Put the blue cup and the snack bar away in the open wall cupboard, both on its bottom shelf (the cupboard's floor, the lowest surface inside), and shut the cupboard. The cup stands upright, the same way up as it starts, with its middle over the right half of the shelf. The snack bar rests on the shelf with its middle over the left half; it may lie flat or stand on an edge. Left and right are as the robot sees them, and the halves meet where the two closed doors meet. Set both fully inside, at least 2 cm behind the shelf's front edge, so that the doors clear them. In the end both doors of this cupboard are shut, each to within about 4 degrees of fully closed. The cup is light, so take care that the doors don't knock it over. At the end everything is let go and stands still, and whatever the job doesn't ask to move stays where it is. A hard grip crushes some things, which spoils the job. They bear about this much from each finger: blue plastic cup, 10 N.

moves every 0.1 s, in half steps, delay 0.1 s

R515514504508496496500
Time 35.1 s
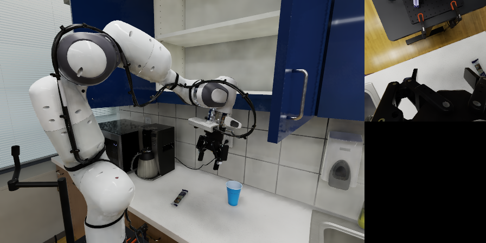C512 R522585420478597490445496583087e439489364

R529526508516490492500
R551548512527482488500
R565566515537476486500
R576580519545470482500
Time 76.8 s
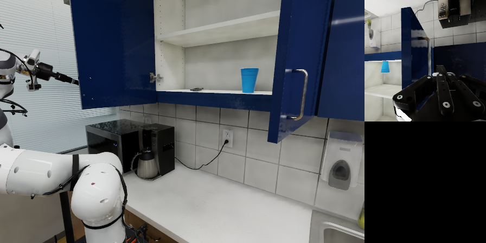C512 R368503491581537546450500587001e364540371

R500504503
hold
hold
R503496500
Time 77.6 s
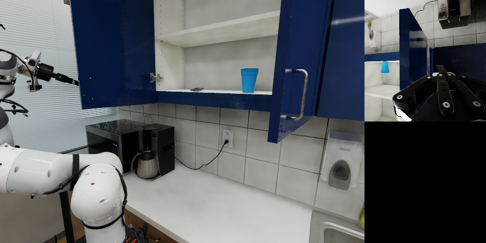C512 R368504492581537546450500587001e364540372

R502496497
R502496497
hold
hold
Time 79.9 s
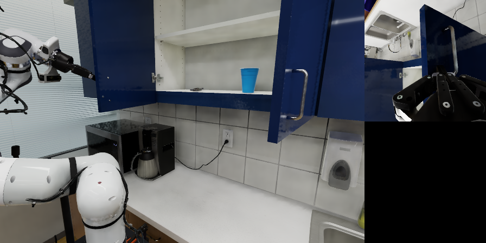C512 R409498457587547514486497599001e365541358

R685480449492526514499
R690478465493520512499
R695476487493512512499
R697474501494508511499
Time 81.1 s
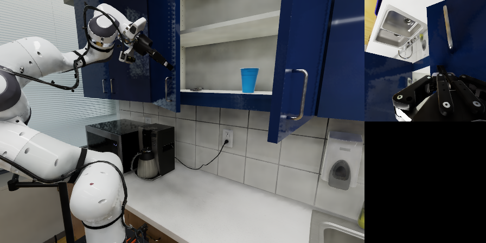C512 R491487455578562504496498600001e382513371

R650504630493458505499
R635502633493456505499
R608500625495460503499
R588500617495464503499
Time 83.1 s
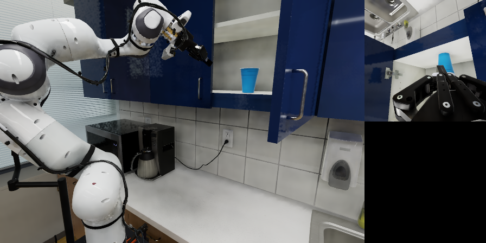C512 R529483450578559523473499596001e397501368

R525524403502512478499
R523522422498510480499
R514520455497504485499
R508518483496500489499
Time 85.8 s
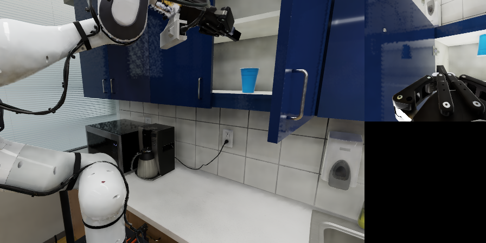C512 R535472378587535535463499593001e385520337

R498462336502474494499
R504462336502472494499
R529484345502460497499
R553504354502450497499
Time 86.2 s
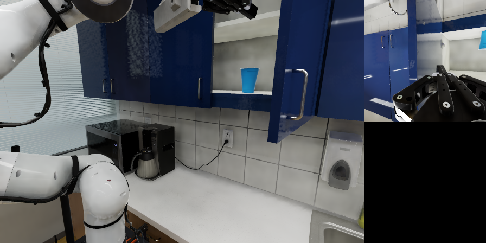C512 R535467352585529545453500588001e391527323

R586530384503438500499
R606544410502428501499
R611532475502430501499
R607514523502436501499
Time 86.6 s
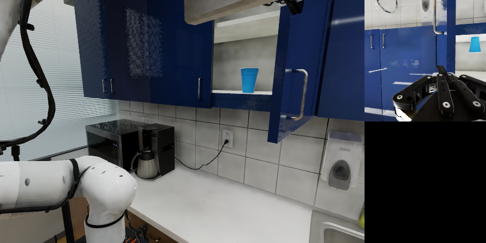C512 R548474332570528566431500573001e409531307

R575492563500450500499
R542482579499462502499
R500480568496478502499
R469486552495490503499
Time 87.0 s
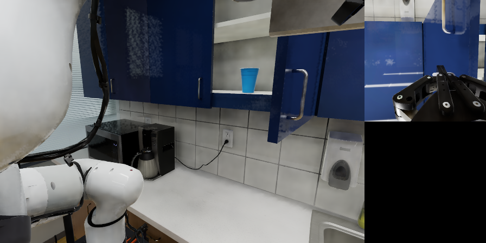C512 R561475341551525582415500553001e432533299

R450492545493494505499
R436498549492494507499
R424506568487486510499
R415510586485480513499
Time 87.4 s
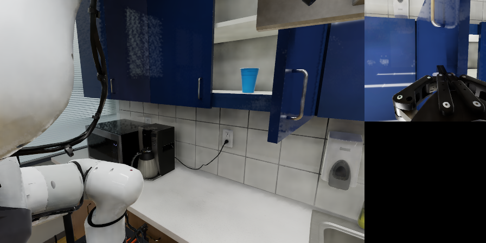C512 R556473347548526584413502549001e431531300

R402510619479470517499
R394508643477466520499
R395508664475464519499
R399508675474464517499
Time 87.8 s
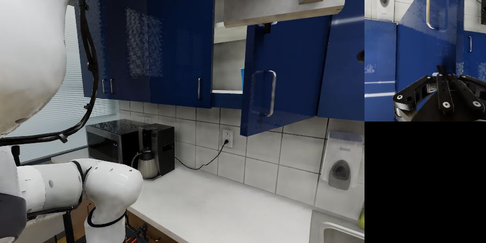C512 R542474362535536586407504537001e429529302

R412506685475466516499
R422506690478470516499
R438506693480476515499
R450506694483480515499
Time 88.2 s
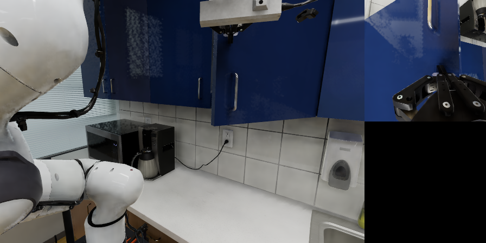C512 R529474388520548586402504520001e431523306

R470504697489486511499
R487500698494492511499
R506500700498498509499
R520500698504504508499
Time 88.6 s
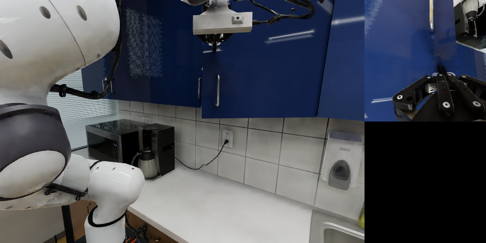C512 R525475417511554584401504511001e437514312

R538498695507510508499
R551498692509514507499
R560498676511518506499
R566498666512518507499
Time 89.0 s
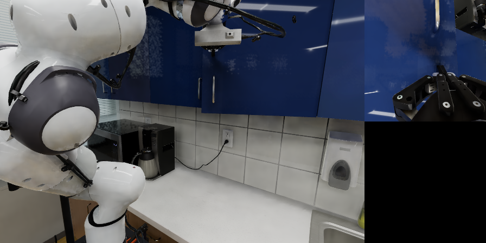C512 R529474445514551585401504514001e443506322

R564498639512518507499
R561498616512516507499
R553494587511514506499
R544488567509512507499
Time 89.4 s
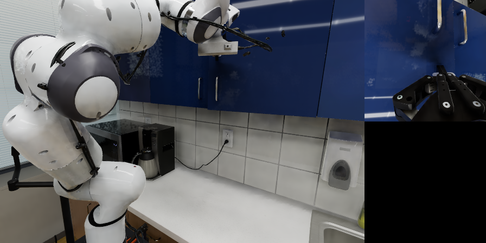C512 R538476465521546586403504522001e446498334

R536484551508510506499
R531484545508508506499
R523486533507506508499
R514488524505504507499
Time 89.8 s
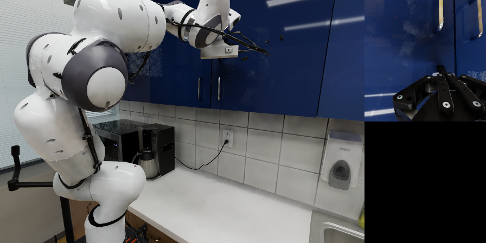C512 R542476472525544586404504526001e448496339

R489494489504504508499
R466498459503504510499
R444510428490512513540
R426524407478520516540
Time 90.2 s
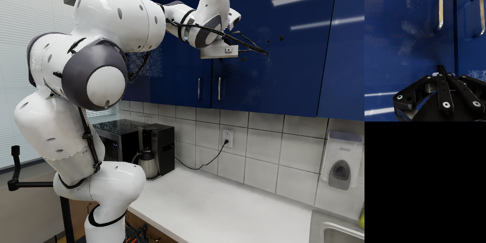C512 R542475470527543586404503528003e446496339

R423532407471524518540
R430534417469526517540
R455532447478520516540
R477528472486514512540
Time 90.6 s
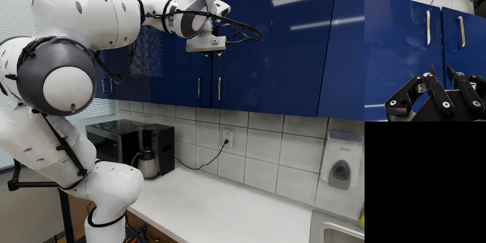C512 R532476458532554577407502537034e436498334

R491524488493508509540
R499522494495506509540
R498518496497506508532
R499514494497506508524
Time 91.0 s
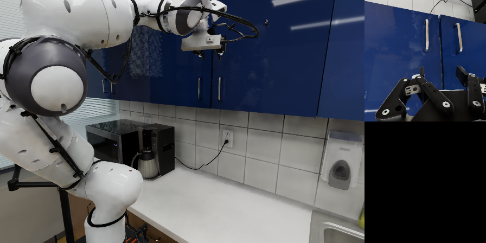C512 R530478456533557575408502539068e433498334

R498510496496504505515
R497506498498502503507
hold
hold
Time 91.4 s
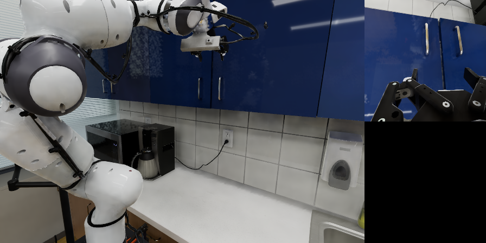C512 R530480455533559573409500541087e433498334

hold
hold
hold
hold
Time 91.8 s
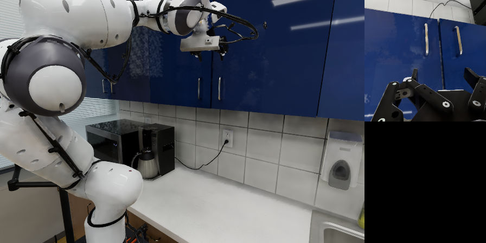C512 R530480455533559573409500541087e433498334

hold
hold
hold
hold
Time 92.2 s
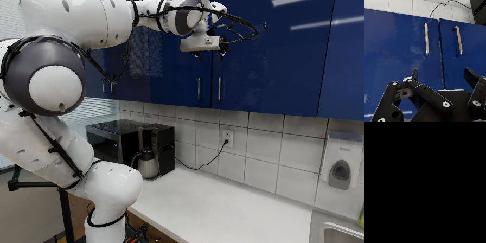C512 R530480455533559573409500541087e433498334

hold
hold
hold
hold
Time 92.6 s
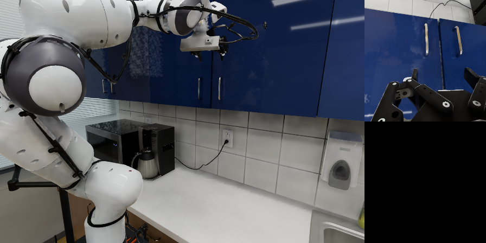C512 R530480455533559573409500541087e433498334

done
